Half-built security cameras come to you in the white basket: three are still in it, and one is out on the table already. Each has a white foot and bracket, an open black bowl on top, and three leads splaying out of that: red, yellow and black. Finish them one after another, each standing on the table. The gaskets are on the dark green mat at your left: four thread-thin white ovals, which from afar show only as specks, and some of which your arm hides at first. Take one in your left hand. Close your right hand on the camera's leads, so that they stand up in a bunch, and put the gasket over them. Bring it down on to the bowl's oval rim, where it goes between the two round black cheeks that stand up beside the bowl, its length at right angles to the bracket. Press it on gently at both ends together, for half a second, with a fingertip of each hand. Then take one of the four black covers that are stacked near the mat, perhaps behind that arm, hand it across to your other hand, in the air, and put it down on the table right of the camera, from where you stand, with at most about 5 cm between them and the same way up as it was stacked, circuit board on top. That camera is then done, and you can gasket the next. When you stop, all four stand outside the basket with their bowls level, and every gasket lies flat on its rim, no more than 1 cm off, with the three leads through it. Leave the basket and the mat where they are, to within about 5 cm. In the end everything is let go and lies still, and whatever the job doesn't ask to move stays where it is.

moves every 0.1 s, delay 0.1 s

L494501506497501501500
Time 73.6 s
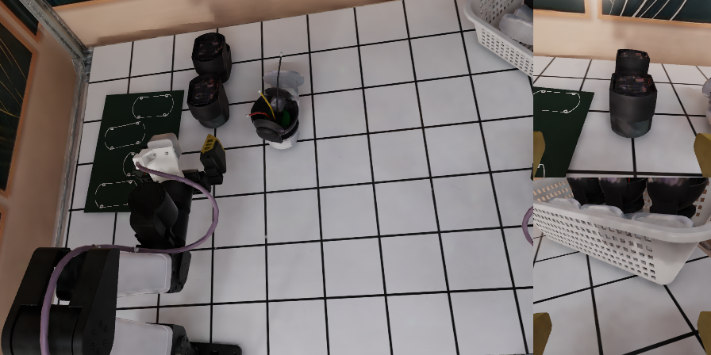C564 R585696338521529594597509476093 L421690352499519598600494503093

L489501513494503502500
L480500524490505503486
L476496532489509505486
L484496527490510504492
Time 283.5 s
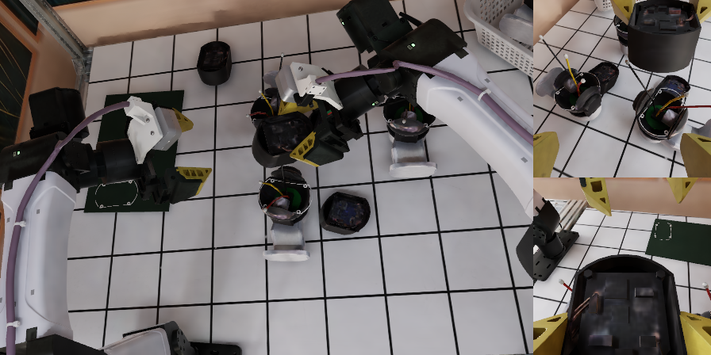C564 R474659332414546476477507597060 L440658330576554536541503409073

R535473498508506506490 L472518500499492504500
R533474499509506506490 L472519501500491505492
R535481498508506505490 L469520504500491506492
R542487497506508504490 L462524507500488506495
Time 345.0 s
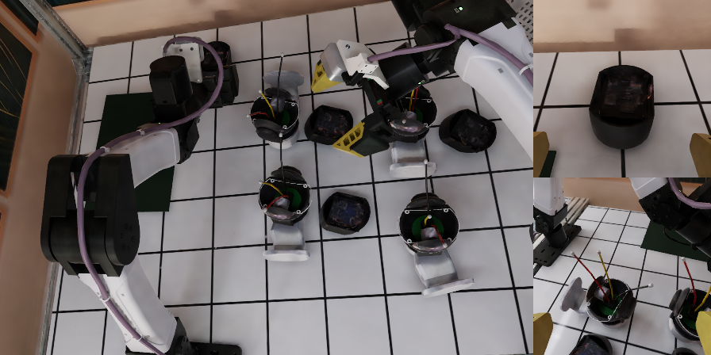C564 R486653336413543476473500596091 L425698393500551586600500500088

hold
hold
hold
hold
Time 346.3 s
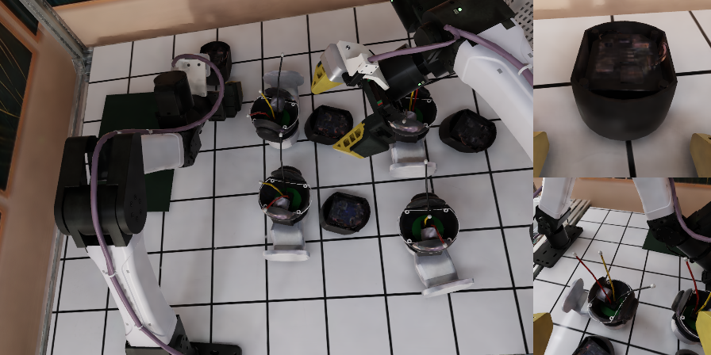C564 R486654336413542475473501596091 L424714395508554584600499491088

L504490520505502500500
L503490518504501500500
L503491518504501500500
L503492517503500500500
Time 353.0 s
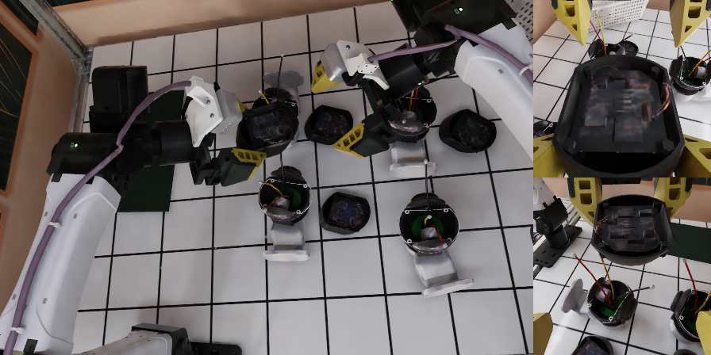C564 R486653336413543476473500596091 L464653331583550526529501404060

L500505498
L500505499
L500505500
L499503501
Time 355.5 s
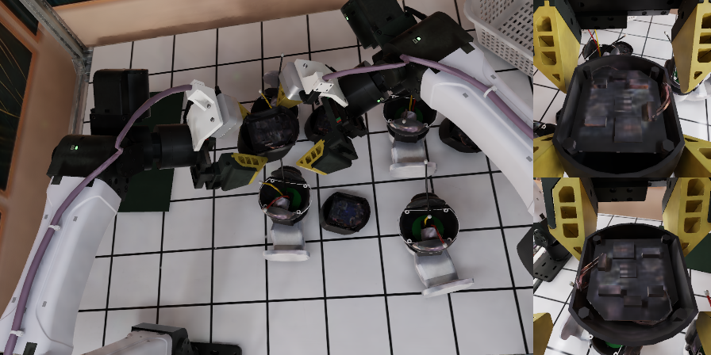C564 R473654331414543473472503596091 L464653330583550524528499404060

R488494503503501501500
R489494504503502501500
R491495505503502501500
R494495506503502501500
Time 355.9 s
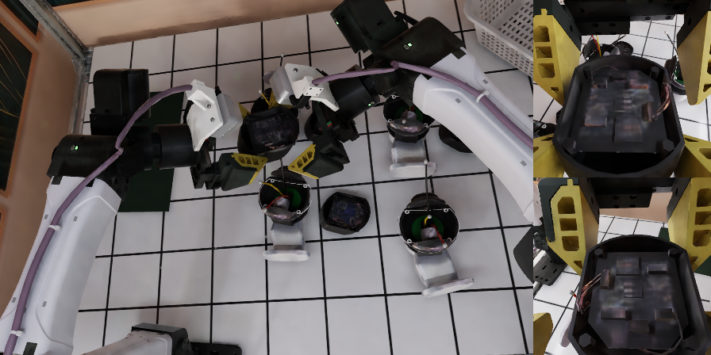C564 R470654330414543473472503596091 L464653330583550524528500404060

R496496506503501501500
R498496506503501501500
R498496506503501501500
R498496506503501501500
R498496505503501501500
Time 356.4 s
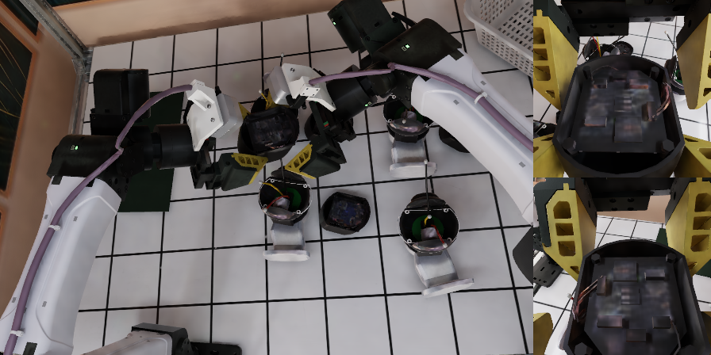C564 R470654330414543474472503596091 L464653330583550524528500404060

R498497504
R499499503
hold
hold
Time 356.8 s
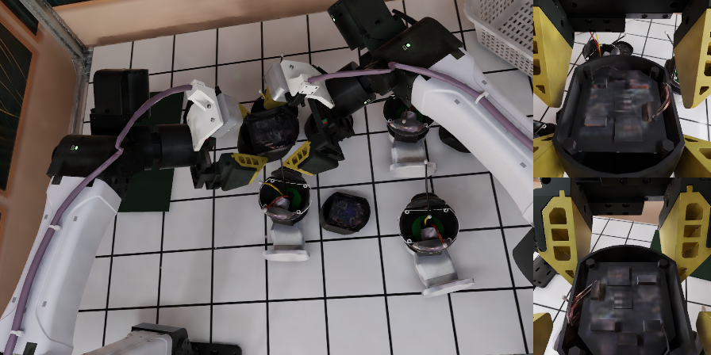C564 R469652331413543475473500596091 L464653330583550524528500404060

R500502500
R500503500
R500503500
R500503500
R500503500
R500503500
R500502500
R500503500499500500460
R500503500499500500460
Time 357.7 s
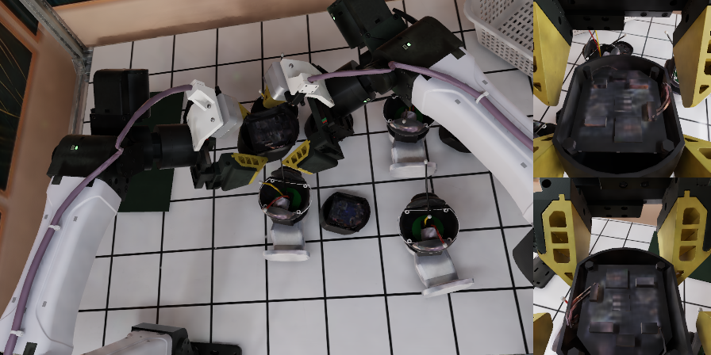C564 R469652331413543476473500596083 L464653330583550524528500404060

R500502500499500500469
R500503499499500500483
R500502499499500500483
R500503499499500500483
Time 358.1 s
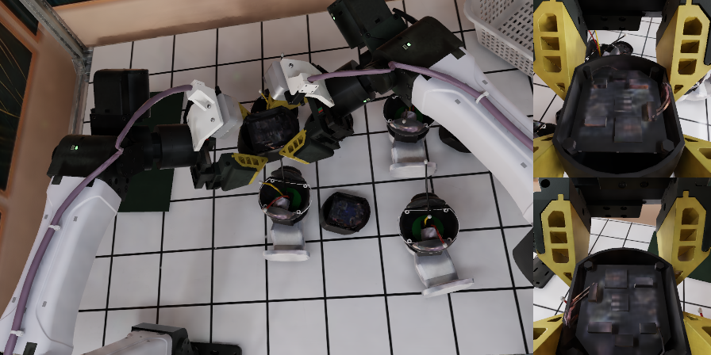C564 R469652331413543476473499596060 L464654330583550524528499404060

hold
hold
L500498501
L500498500
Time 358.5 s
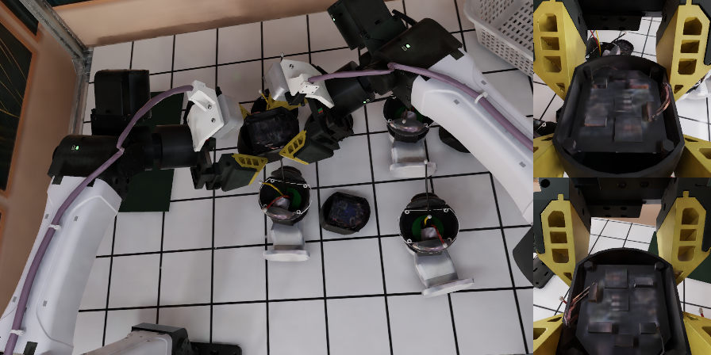C564 R469653331413542476473499596060 L464654330583551524528500404060

L500498500500500499525
L500497500501500499525
L500497500500500499520
R500496499 L500498500
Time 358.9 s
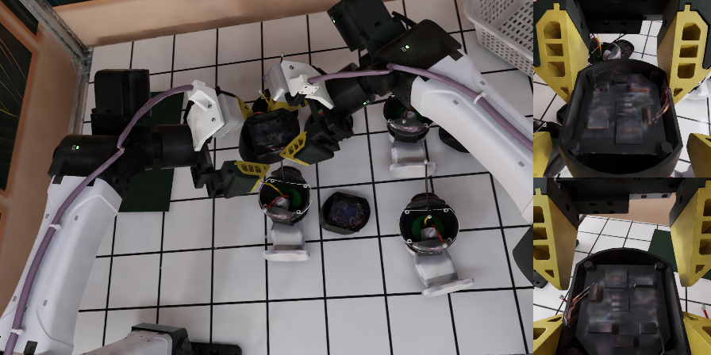C564 R469654331413543476474501596060 L464654330583550525529500404084

R500495499 L500498499
R500495499 L500498499
R500495499 L489497496
R500495499 L478497493
R500495499 L465496489
R500496499 L458495484
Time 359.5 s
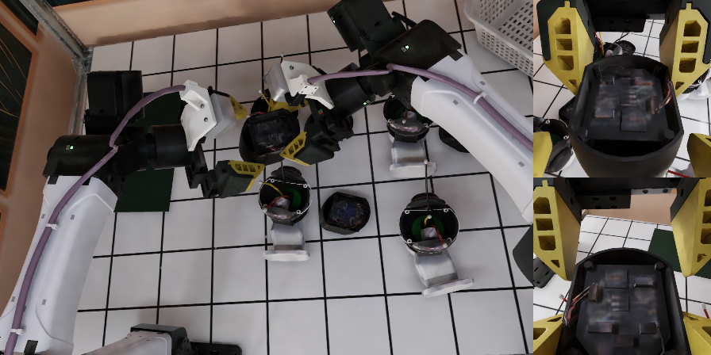C564 R469654331413543476474502596060 L460654330583550526530499405084

R500496499 L470494482500504501500
R512498499 L486498489499499498505
R524499499501501500490 L499502496499494496505
R537500494501503501490 L501502502499490495506
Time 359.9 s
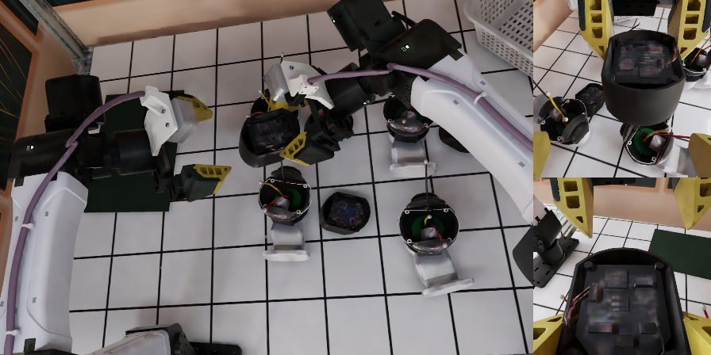C564 R469654331413543475473501596060 L450652330582549530533502406087

R546501488500505501490 L501500507500487495500
R545500487500506503490 L500496511502487496500
R541497487502506506490 L500498512502488497500
R539498488503505508490 L499500511502489498500
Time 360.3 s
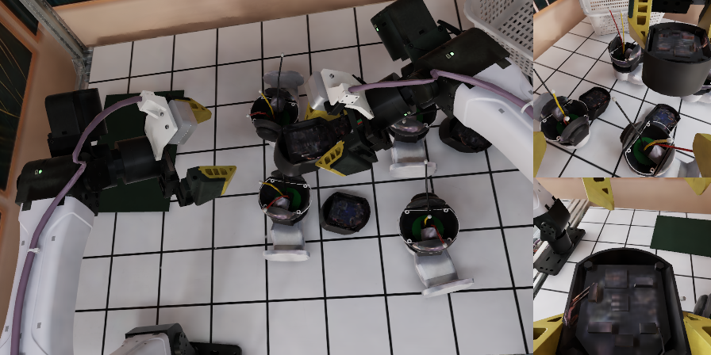C564 R483655327413545480479504598060 L451652330581544538543499410092

R540498488503505509490 L498501511502490499500
R529496493503504509490 L498502509501492500500
R529495491503503509490 L498501507501494501500
R531495489503503510490 L498502504501495502500
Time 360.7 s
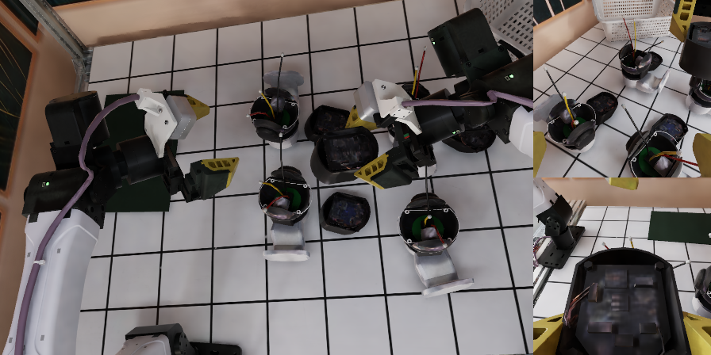C564 R495655323410542486487504599060 L451651333580541544549498413092

R539498485502504510490 L498503502501496503500
R531497489502504509490 L498504501501497503500
R530496487503503510490 L498504501501498503500
R531497486502503510490 L498504500501498503500
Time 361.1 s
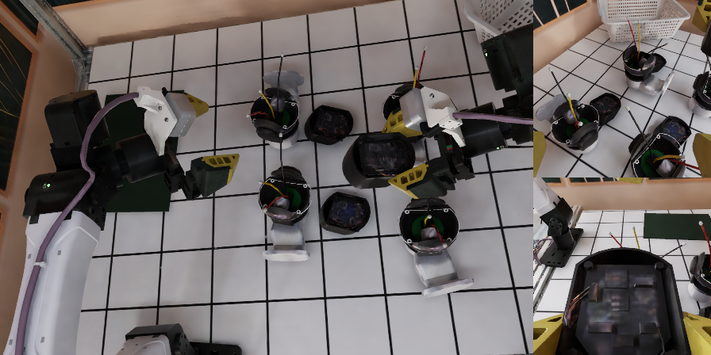C564 R507654319408538493493503600060 L451651333579541546551498414092

R539499483501504510490 L499503500
R532498486501503509490
R531501481499502509490
R532504477498502509490
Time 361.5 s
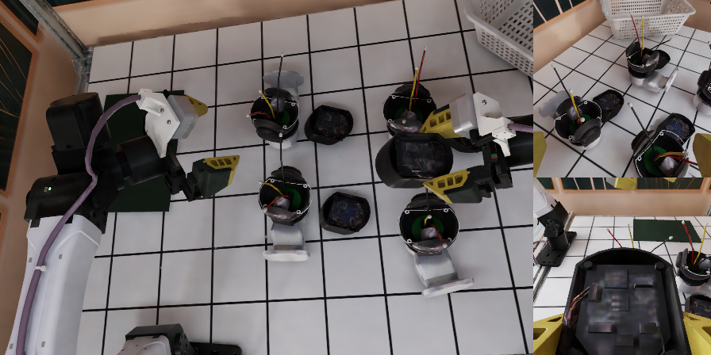C564 R518653318405532501500497600060 L450652333577542547552500415092

R532506477496503509490
R535509476496504508490
R534512473496504508490
R523511477496503507490
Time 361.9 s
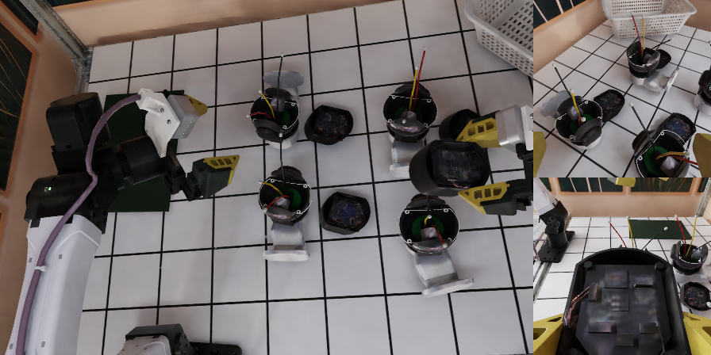C564 R529655314404529507506496600060 L450652333577542547552500415092

R521518478495504507490
R521525480494505506490
R525530481493507505490
R523536485493508503490
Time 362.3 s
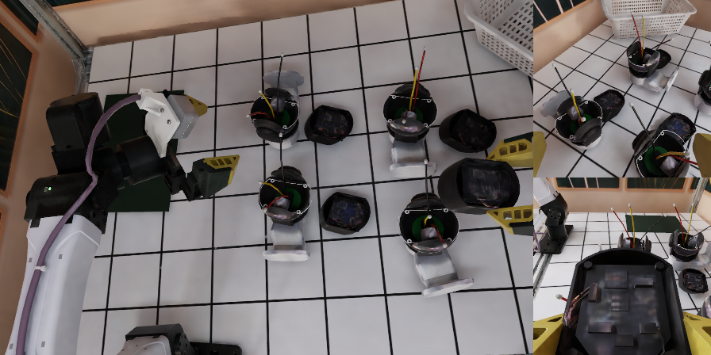C564 R538660309405528512511494599060 L450652333577542547552500415092

R517542486493507500490
R514547486493506498490
R511539491495505497490
R512540494497505496490
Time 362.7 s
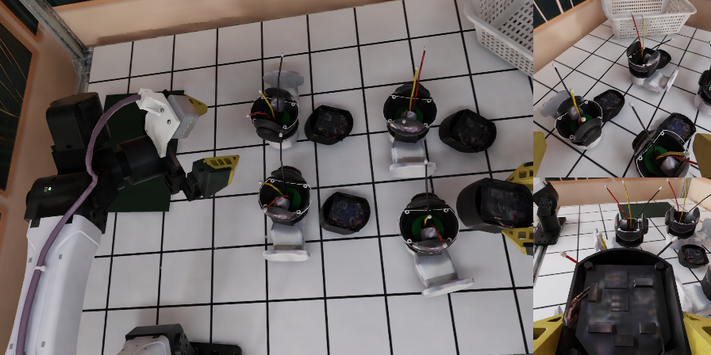C564 R544671306406529518518499598060 L450652333577542547552500415092

R512543495497506495490
R513551493496507494490
R510542495496506495490
R510543496496507495490
